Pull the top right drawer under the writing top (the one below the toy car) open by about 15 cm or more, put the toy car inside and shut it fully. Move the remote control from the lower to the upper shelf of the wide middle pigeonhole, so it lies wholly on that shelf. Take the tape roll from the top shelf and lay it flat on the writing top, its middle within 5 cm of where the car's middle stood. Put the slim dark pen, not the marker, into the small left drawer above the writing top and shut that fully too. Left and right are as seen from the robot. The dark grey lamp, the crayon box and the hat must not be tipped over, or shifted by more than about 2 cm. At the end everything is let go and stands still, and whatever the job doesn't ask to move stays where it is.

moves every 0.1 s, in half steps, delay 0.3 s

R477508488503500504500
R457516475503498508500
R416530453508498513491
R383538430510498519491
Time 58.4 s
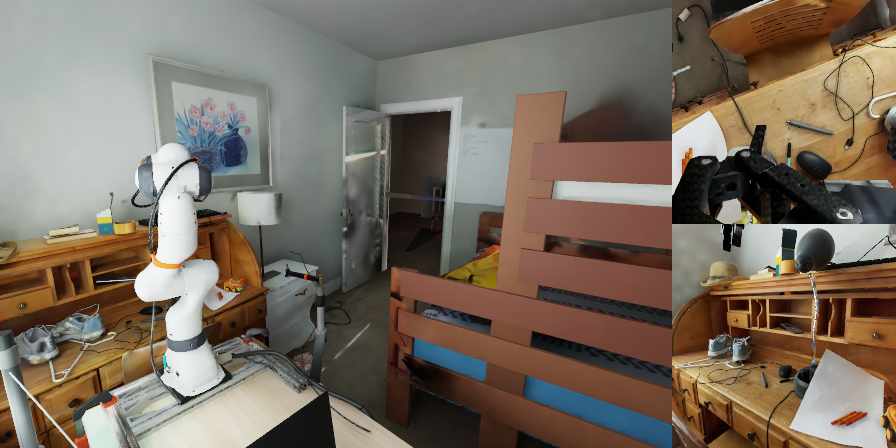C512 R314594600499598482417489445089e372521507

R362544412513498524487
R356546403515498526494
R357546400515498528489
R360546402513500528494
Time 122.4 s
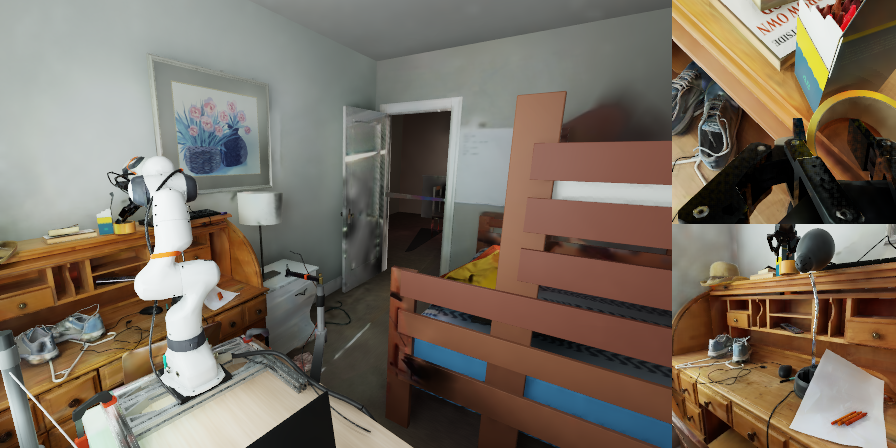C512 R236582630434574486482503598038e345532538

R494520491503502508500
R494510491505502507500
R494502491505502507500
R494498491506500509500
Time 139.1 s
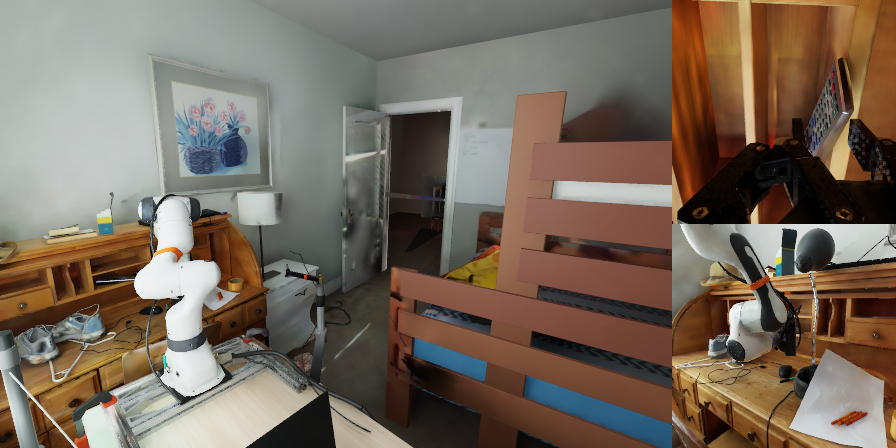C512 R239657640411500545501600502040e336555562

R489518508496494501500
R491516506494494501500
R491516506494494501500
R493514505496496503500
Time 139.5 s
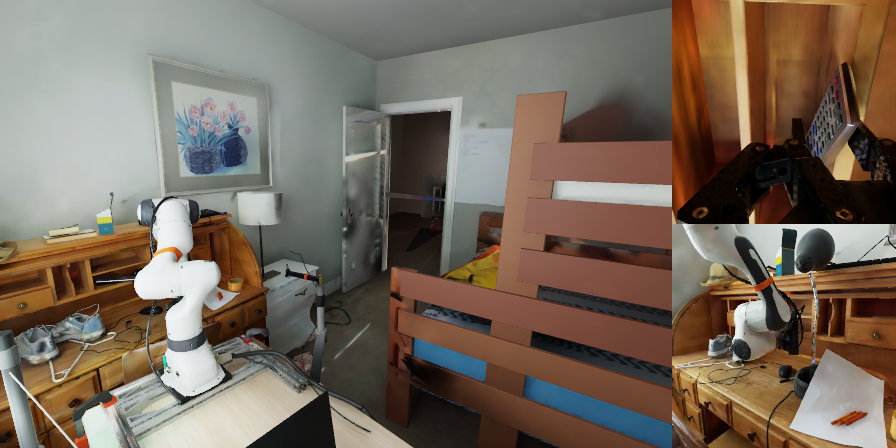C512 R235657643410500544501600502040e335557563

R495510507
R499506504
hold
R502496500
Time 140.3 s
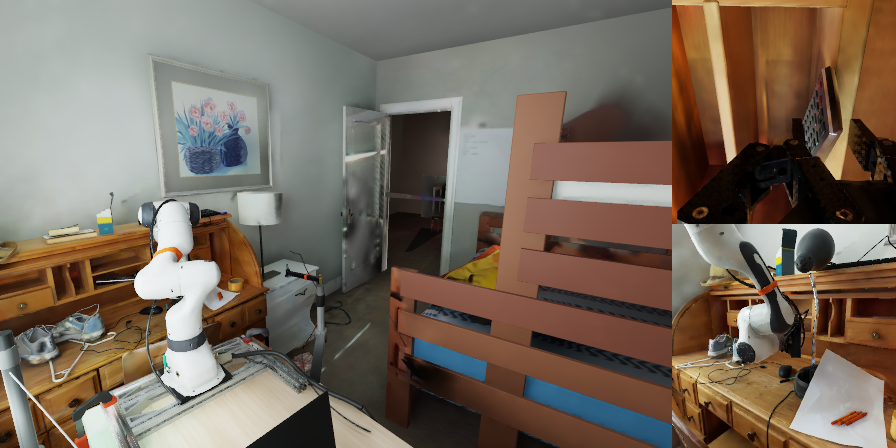C512 R234660644409500542500600499040e334560565

R501494496
R502494498
R502496498
R504496497500500500461
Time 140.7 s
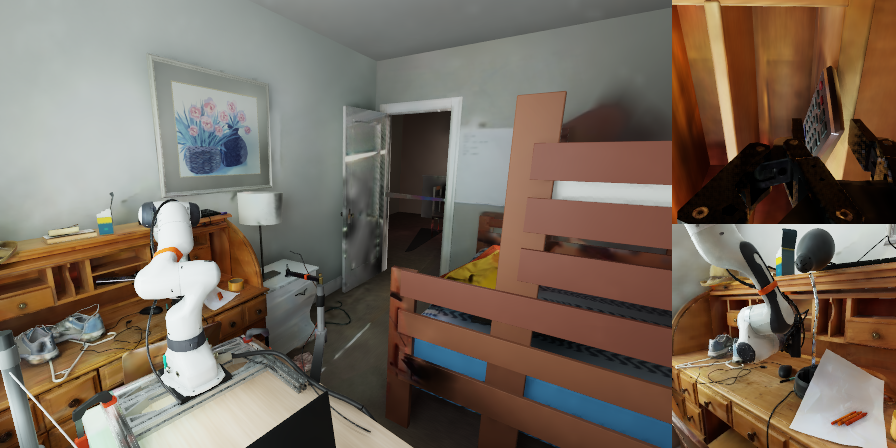C512 R234660644409500542500600499040e334560565

R504498497500500498461
R503498495500500498464
R501498496500500498475
R501498496500500498485
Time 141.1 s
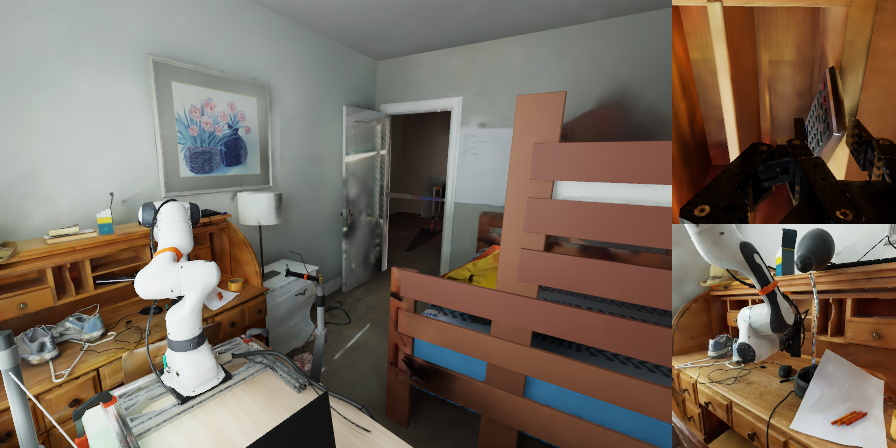C512 R234660644409500542499600499036e334560565

R502500498500500498490
R502502498500500498490
R502502498500500498490
hold
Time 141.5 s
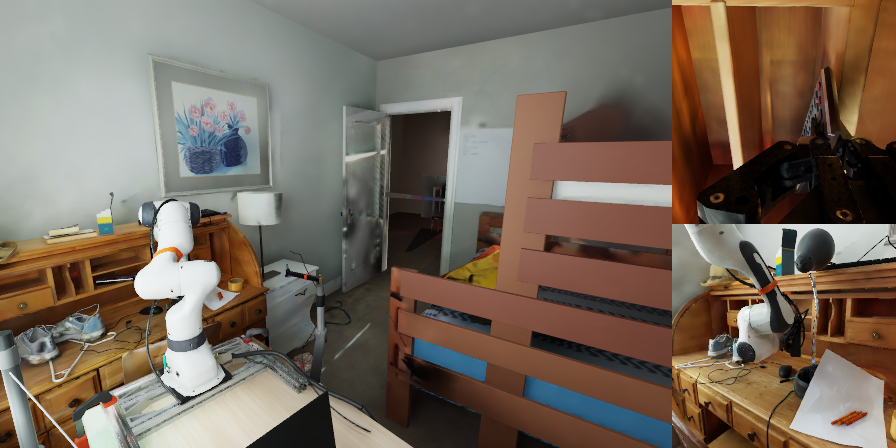C512 R234659644409499542499600500010e335560565

hold
hold
hold
R504488499
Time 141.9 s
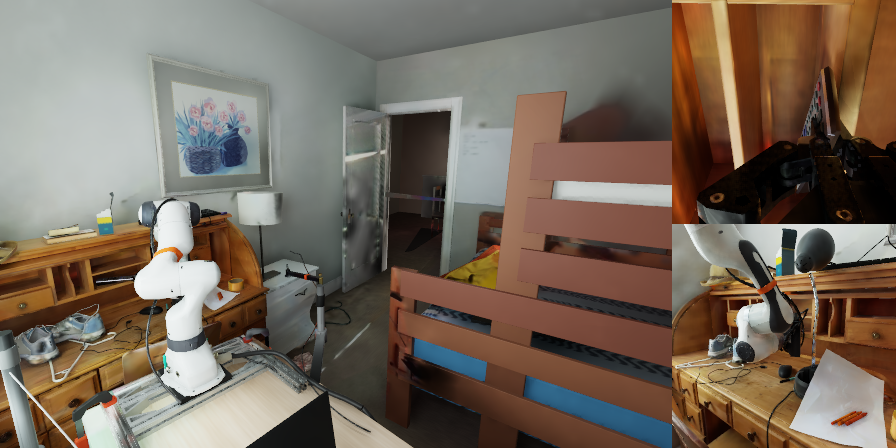C512 R234659643409500542499600499010e335559565

R506472497
R521466484
R537462471
R558468453
R574474439
R583474430
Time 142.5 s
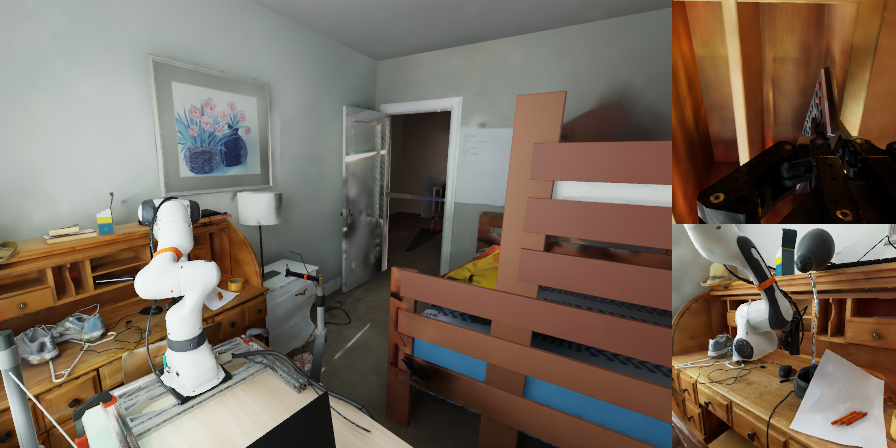C512 R235658643409501542501600499010e335558564

R586474427503500508490
R584472427505500507490
R583468430505500507490
R564438450505500507490
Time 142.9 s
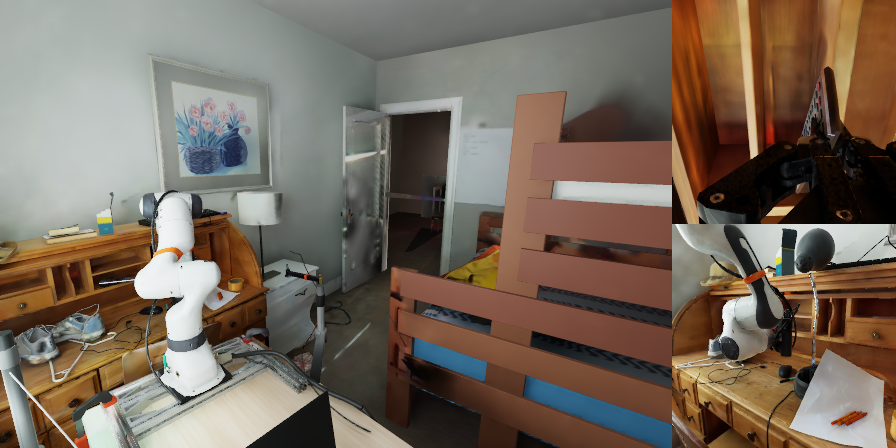C512 R246657634409504542503600497010e340550560

R543408470507502507490
R523376490507502505490
R508358499507500505490
R503368504
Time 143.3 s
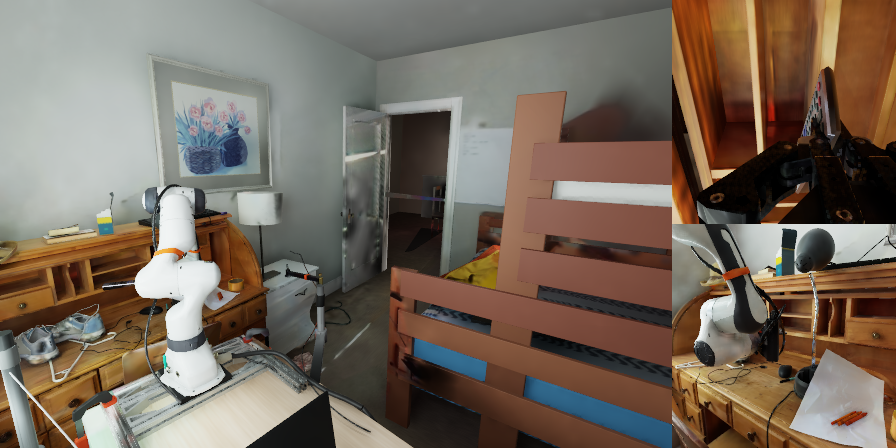C512 R257656624409504542502600497010e345544556

R499386504
R498424500
R496456501
R496478501497500505490
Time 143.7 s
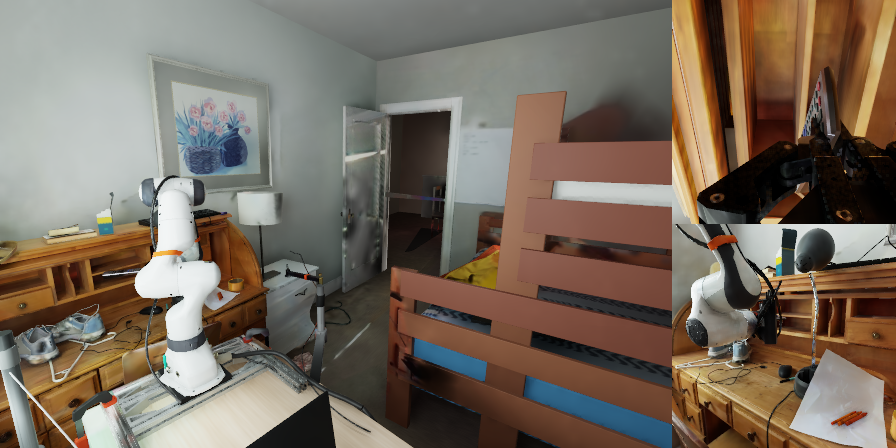C512 R259641624409502542502600500010e349536547

R492488503497500507490
R491488506497500507490
R491484508497500507490
R491484508499500506490
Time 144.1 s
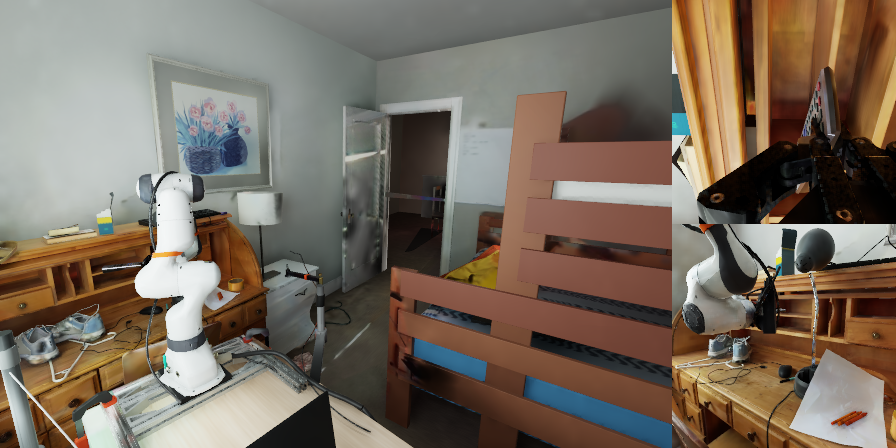C512 R260634623409502542503600501010e351531540

R491486508
R493488505
R494492503
R498498502
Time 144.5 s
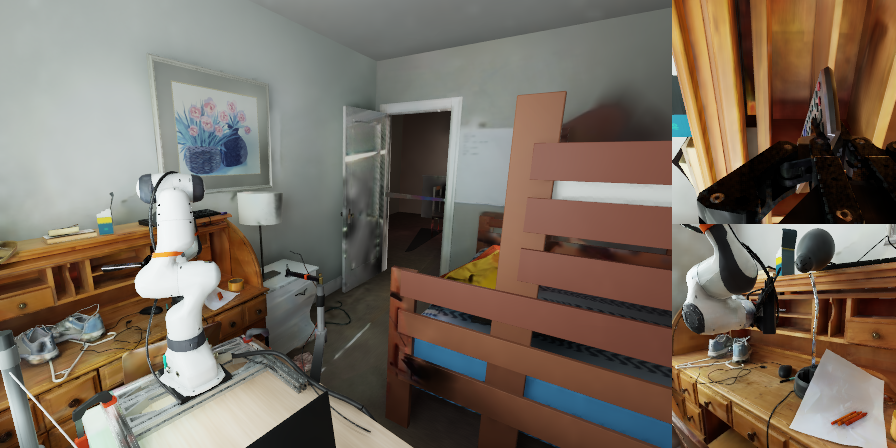C512 R259633623409502542501600499010e351531540

hold
hold
R501502504
R483504517
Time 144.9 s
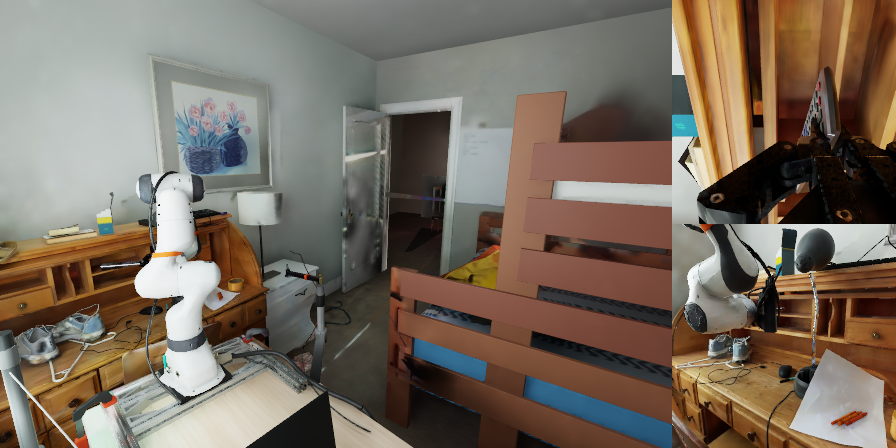C512 R258632624409500542500600500010e351532540

R465506531
R438508548
R420516562
R409522568
R404524573
R408528572
R412528571
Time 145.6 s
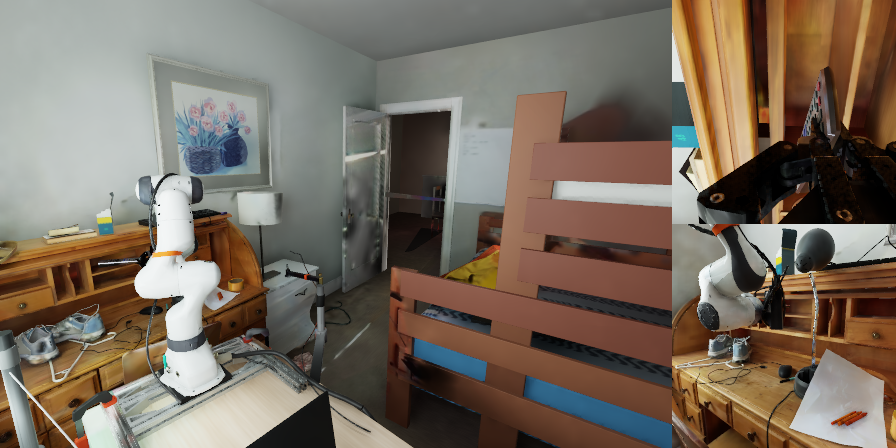C512 R251630629409498541498600501010e348534543

R433538557
R453544545
R472554534497504496490
R482558526497504496490
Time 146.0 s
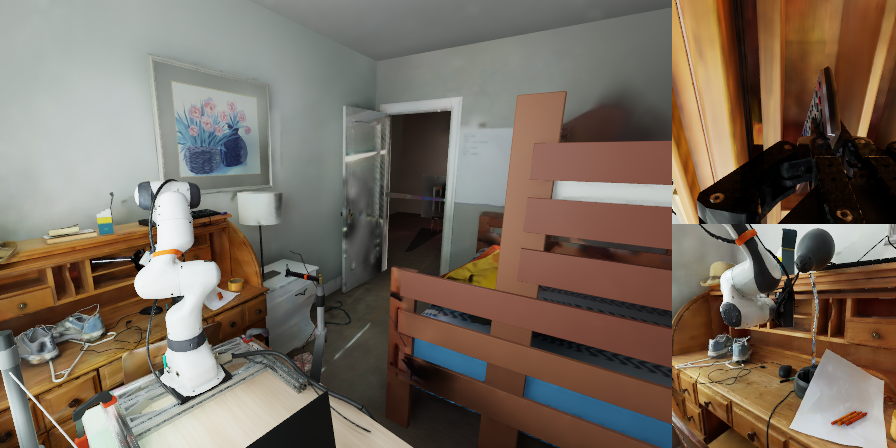C512 R238630637409498541498600501010e343540549

R489548518
R492534514
R494520511
R496512509
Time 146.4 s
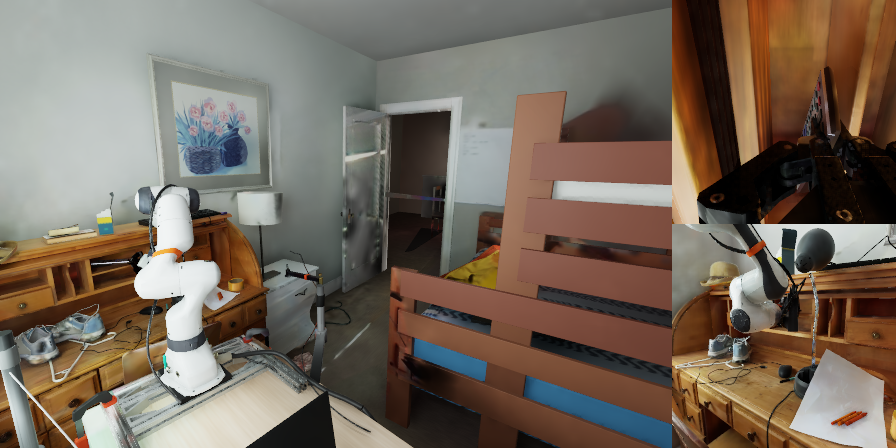C512 R234636641409498541498600499010e340545554

R496510509
R497510507
R499510504
R498508502
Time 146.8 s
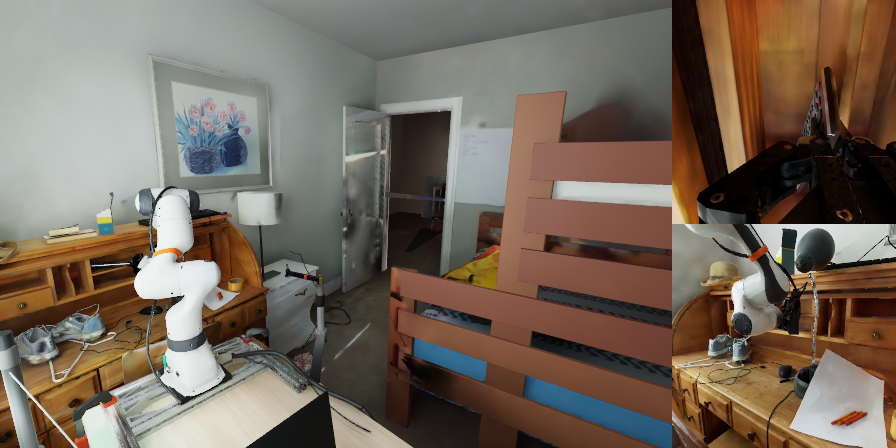C512 R233638642409499541498600499010e339546555

R500504500
hold
hold
hold
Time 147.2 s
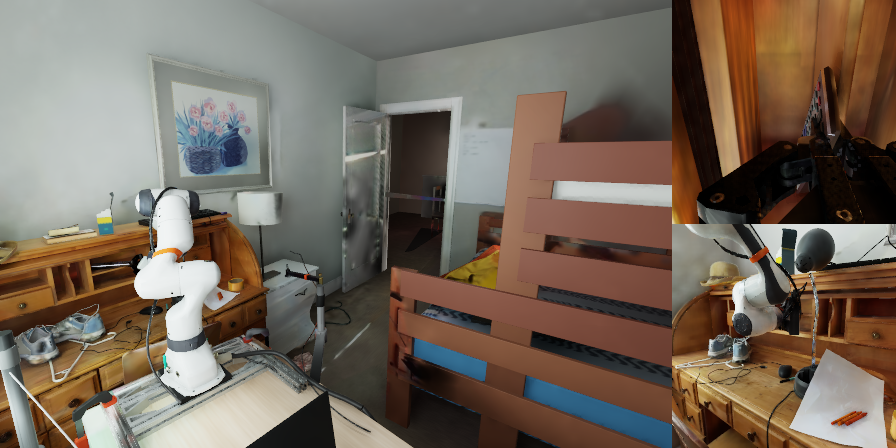C512 R233639642409499542499600500010e339547556

R502504500500500498534
R502504500500500498534
R502502500500500498533
R502502500500500498522
R502502500500500500513
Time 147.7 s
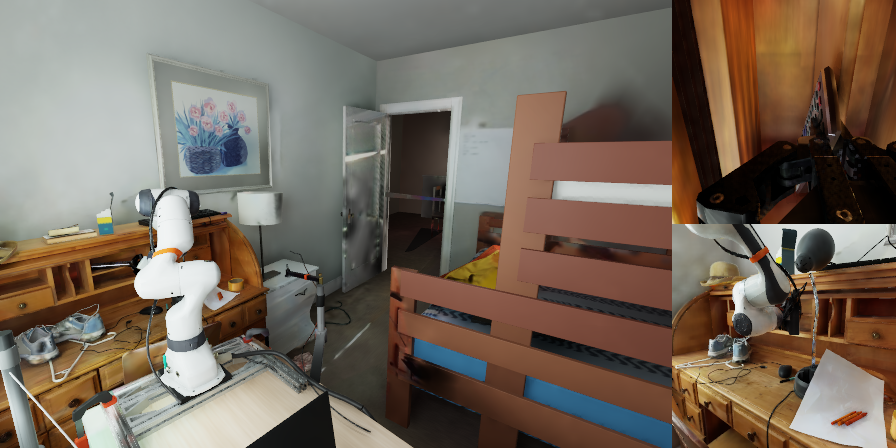C512 R233639642409499542499600500016e339547556

hold
hold
hold
hold
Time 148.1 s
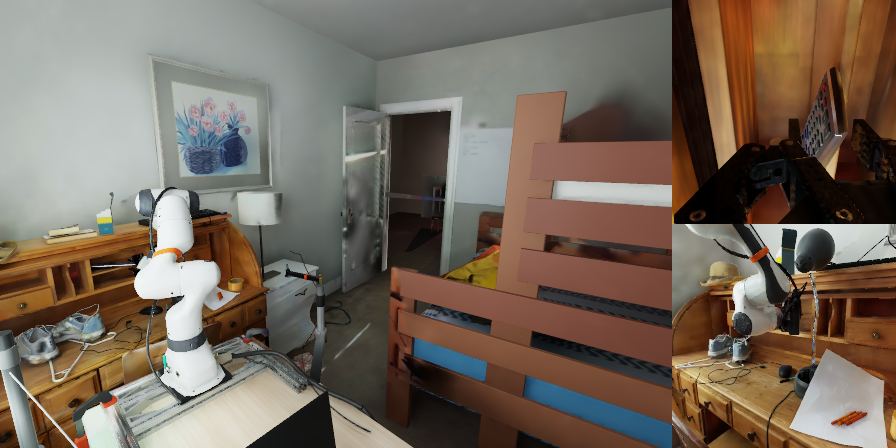C512 R233639642409500542500600500044e339547556

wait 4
R513496483
R527496469
R542492450
R553484437
R540486442
R521492447
R496500458
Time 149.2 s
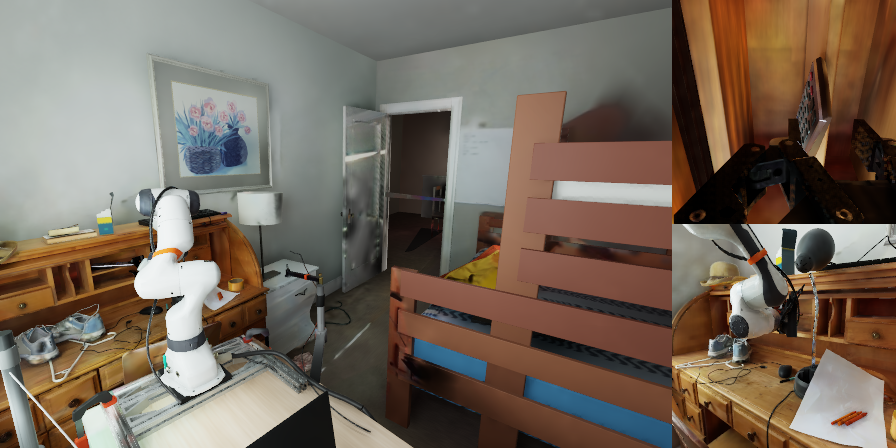C512 R234641640409501542500600499045e339547556

R477510464
R470516471
R465522476
R475518484
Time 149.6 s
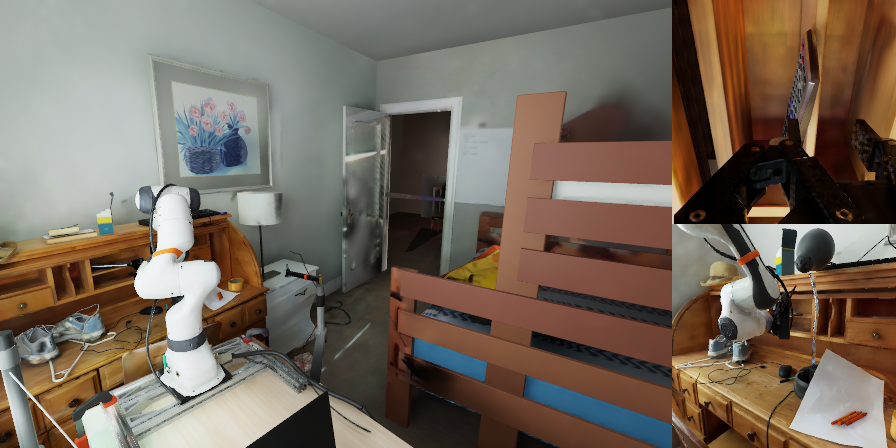C512 R237642633409501542501600499045e340544554

R482510493
R490502502
R493496505
R494494503
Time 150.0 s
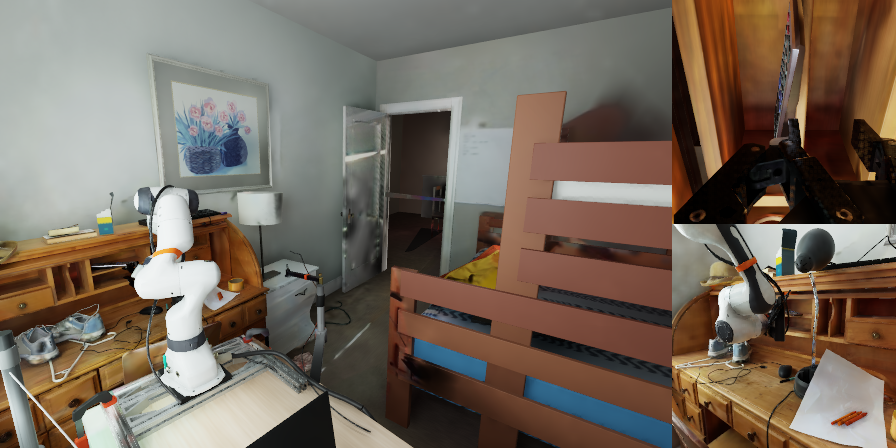C512 R234646629409501542501600499045e339545554

R494496503
hold
hold
hold
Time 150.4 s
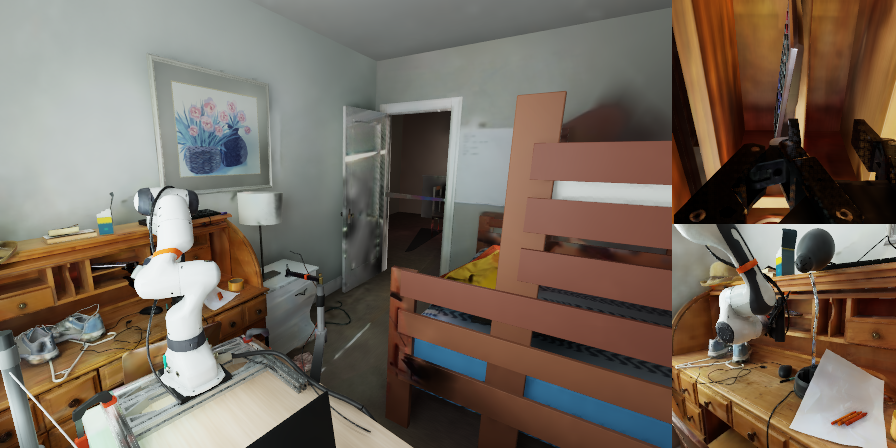C512 R233645629409500542500600500045e338546555

hold
hold
hold
hold
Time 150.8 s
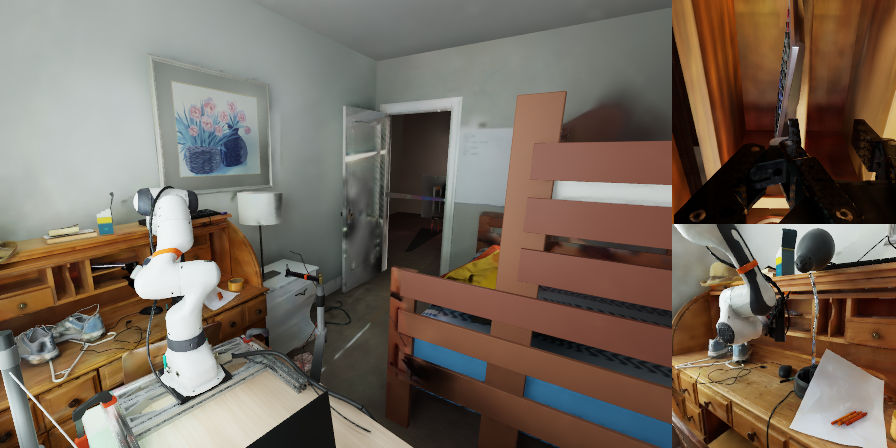C512 R232645629409500542500600500045e338546555

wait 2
R485498507
R468498514
R460500528
R458506538
R464512549
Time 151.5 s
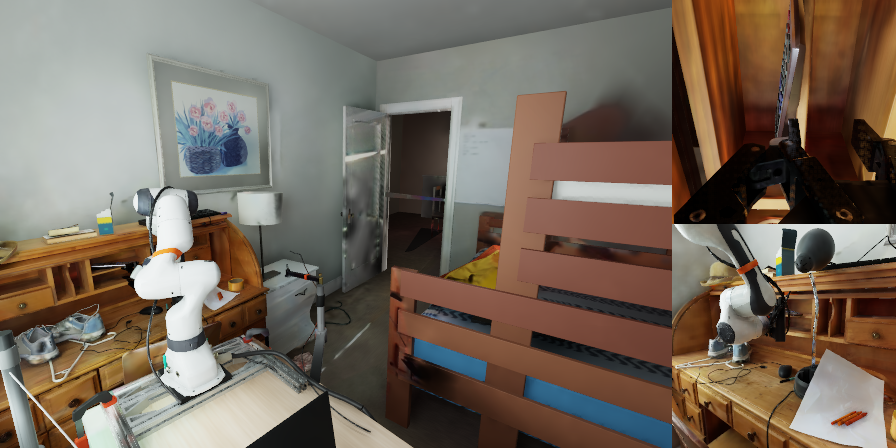C512 R232645630409499542499600500045e337547555

R470514556
R470518558495500497500
R468518557493498497500
R465518551493496497500
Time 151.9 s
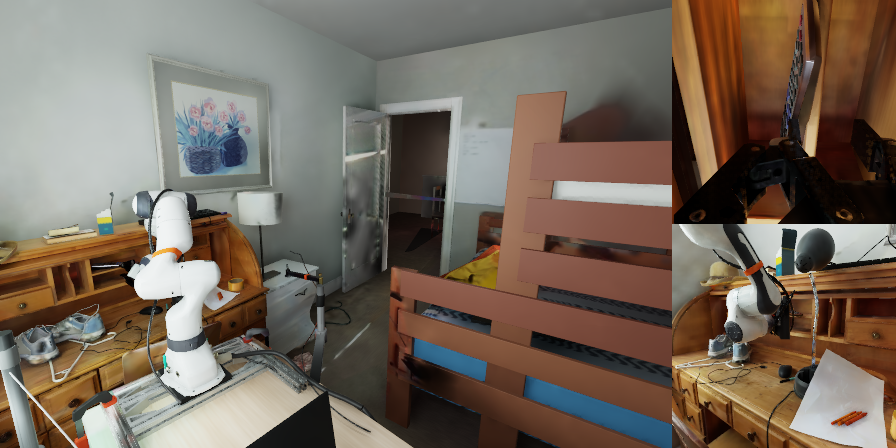C512 R226644634409498542498600502045e335550557

R462516548493496497500e491540530
R471514532495496495500e496530523
R479510520495494497500
R489508508495494497500
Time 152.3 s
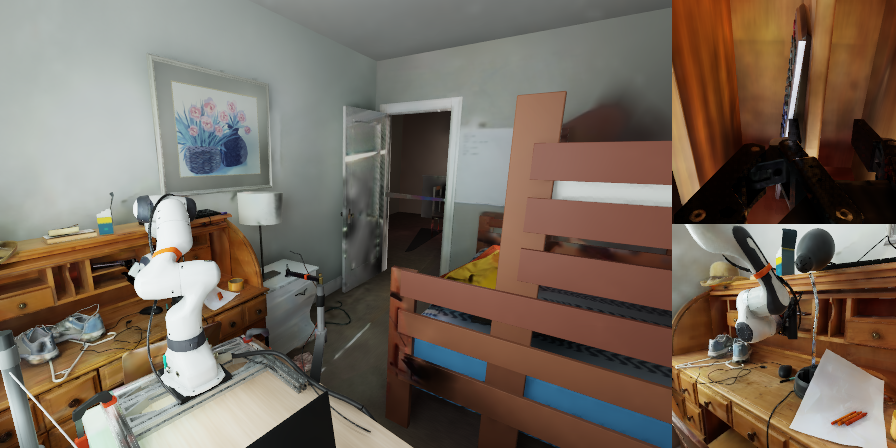C512 R223645642410497544498600502045e333554560

R497506505493496497500
R498506502493496497500
R500504502493496497500
R500502502496496499500
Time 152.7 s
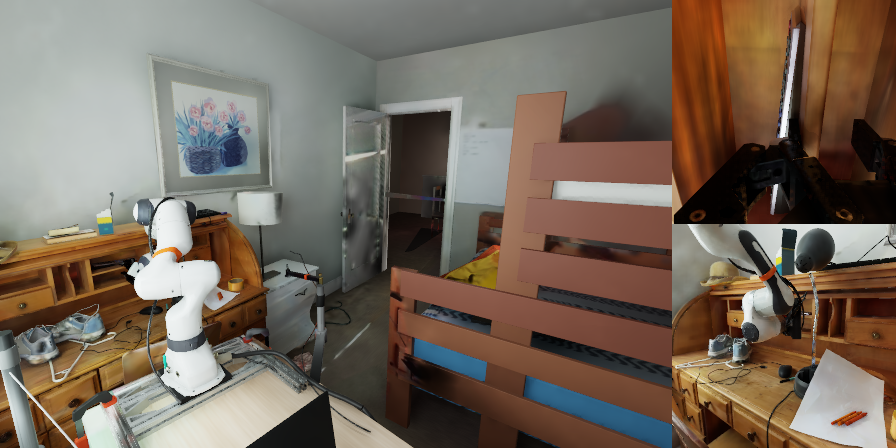C512 R220646645410498544499600502045e332557562

hold
hold
hold
hold
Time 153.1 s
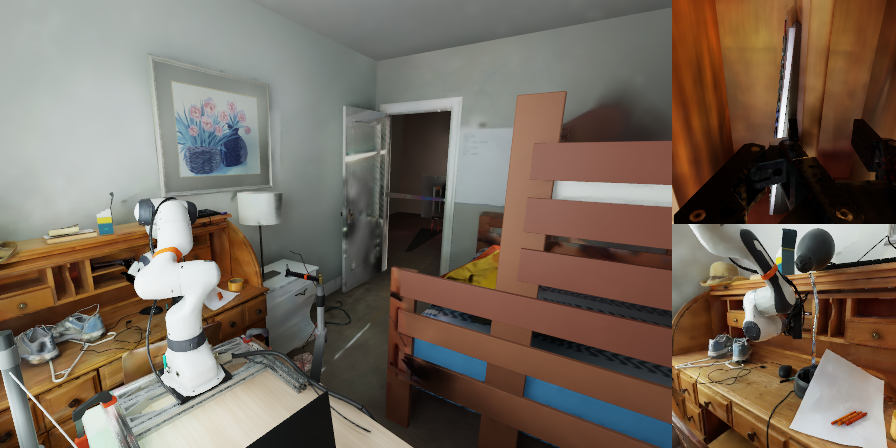C512 R219646646409500542500600501045e333558562

hold
hold
hold
hold
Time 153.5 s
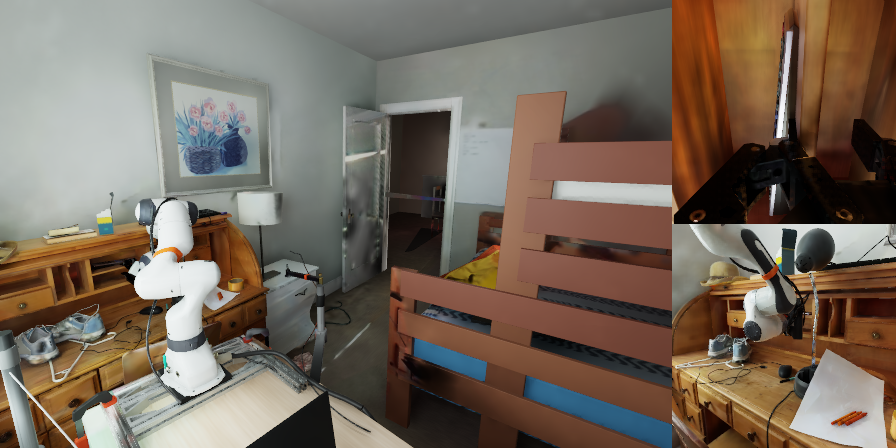C512 R220646646409500542500600500045e333558563

R522498486
R542494474
R565490455
R585484442
R607476419500500498511
R624468402502500498511
R618464403504500499513
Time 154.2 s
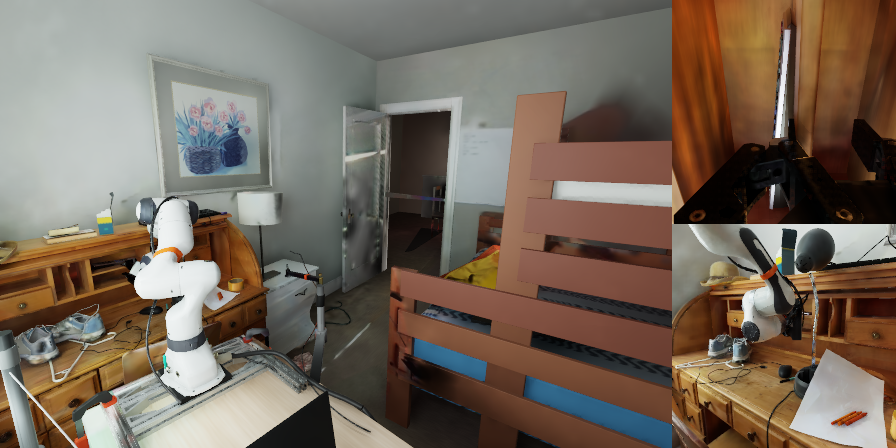C512 R223647644409500542499600499045e335556562

R606456411
R573460434506500501500
R547464455506502501500
R527470471506502501500
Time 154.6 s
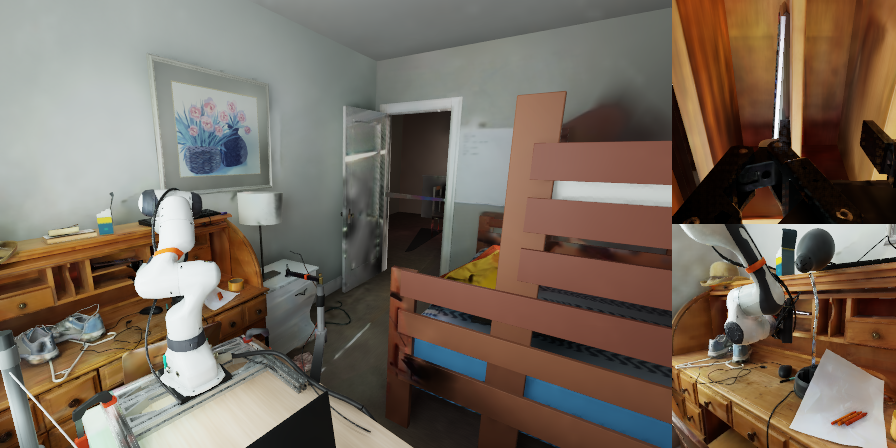C512 R236646635409501542500600497059e340548557

R519474480506502501500
R516478487507502503500
R514480489507502503500
R515482493506502501500
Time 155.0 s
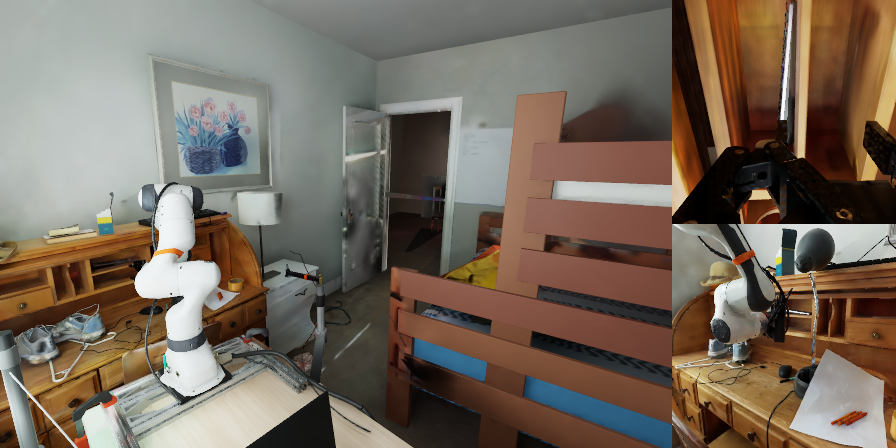C512 R242644629409502541501600497061e344542553

R512488498
R508492501
R504496501
hold
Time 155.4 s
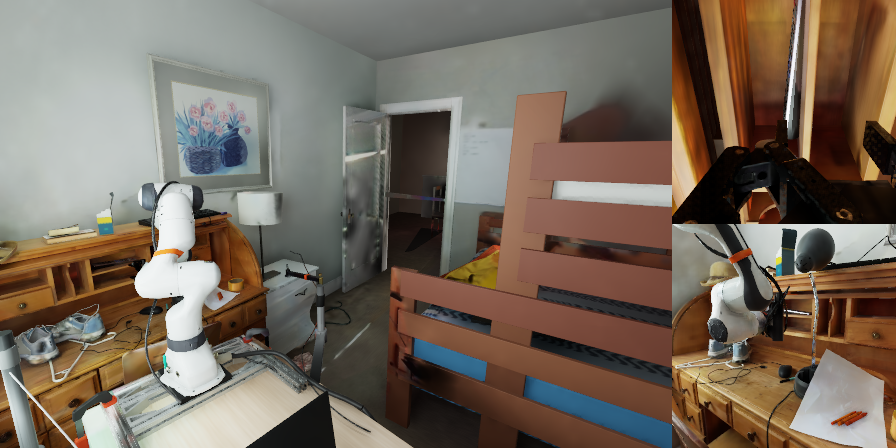C512 R243642628409501541500600499061e344541552

R499502504
R499502504
R497502505
R496502503
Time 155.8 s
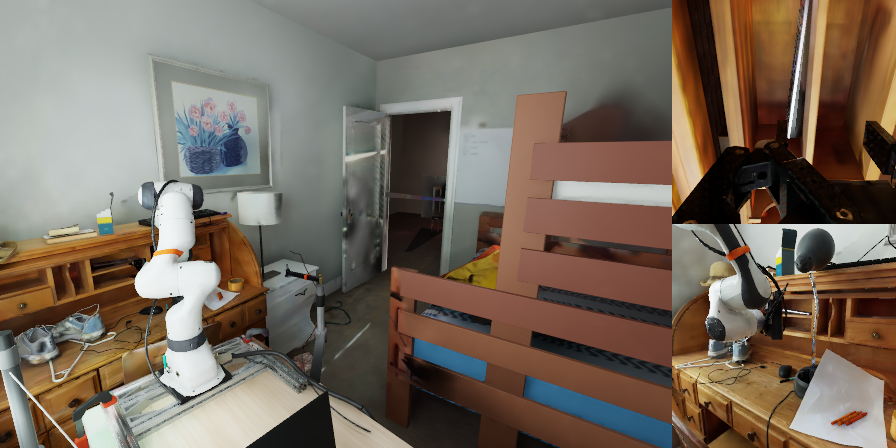C512 R244641627409500541500600500061e345540551

R496504503
R496504503
R496504503
R496504501
R496504501
R496504503
R496504503
R496504503
R496502503
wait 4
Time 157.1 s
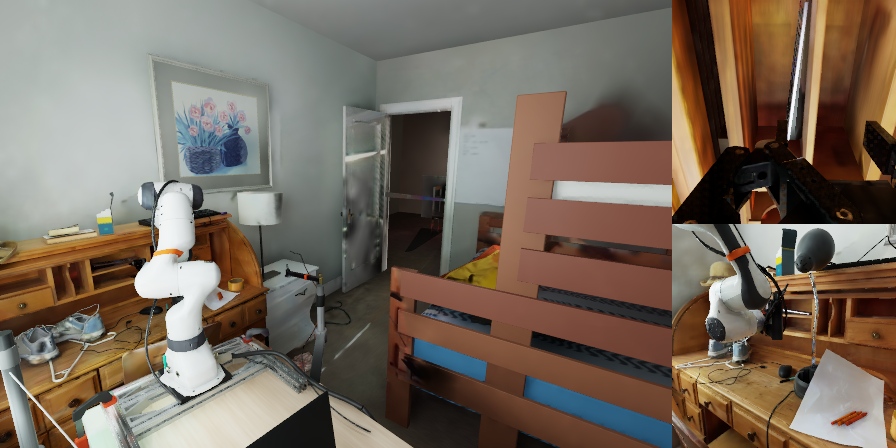C512 R244641628409500542500600500061e345540551

hold
hold
hold
hold
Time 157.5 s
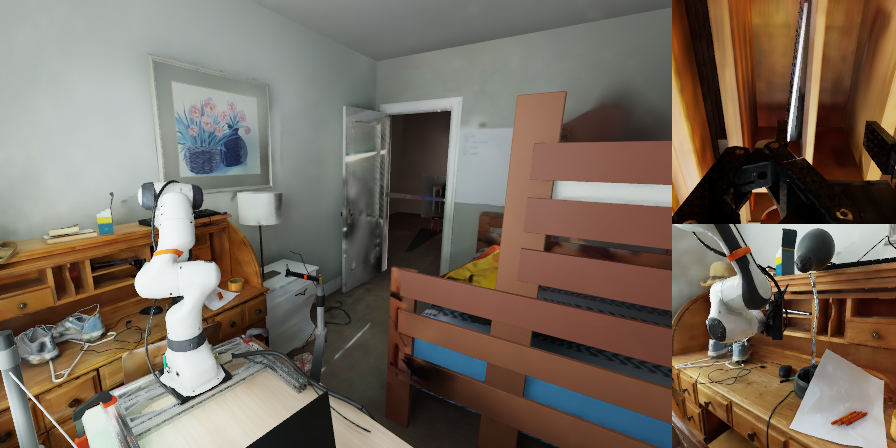C512 R243641628409500542500600500061e345541551

hold
hold
hold
hold
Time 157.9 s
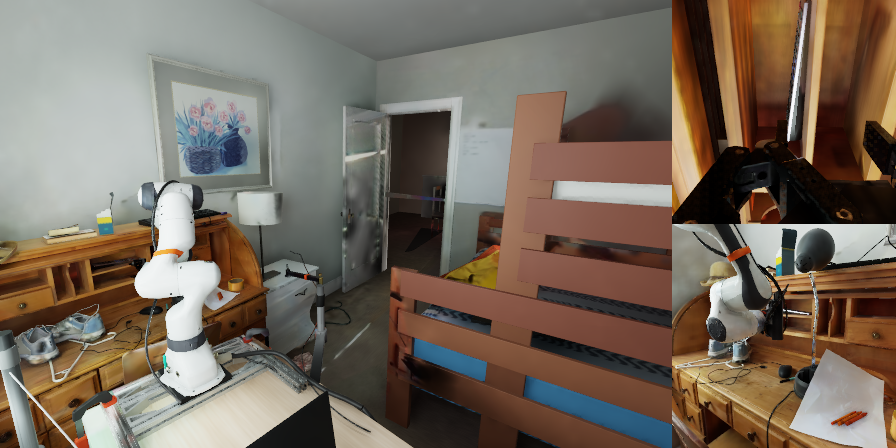C512 R243641628409500542500600500061e345541551

hold
hold
hold
hold
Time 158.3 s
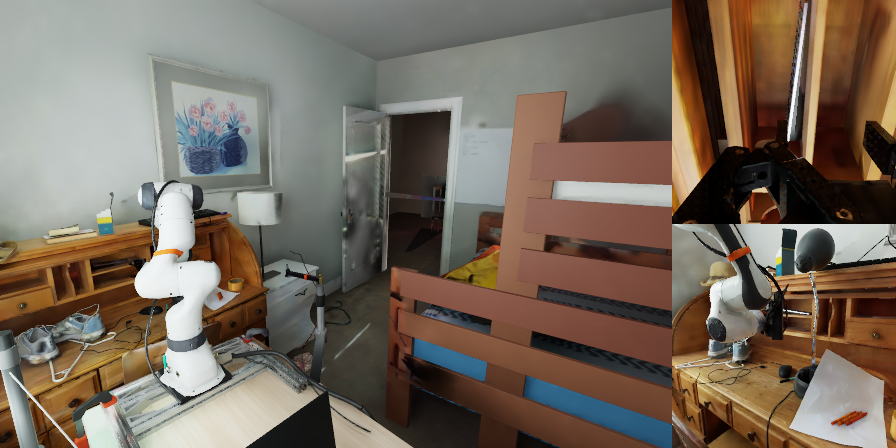C512 R243641628409500542500600500061e345541551

done
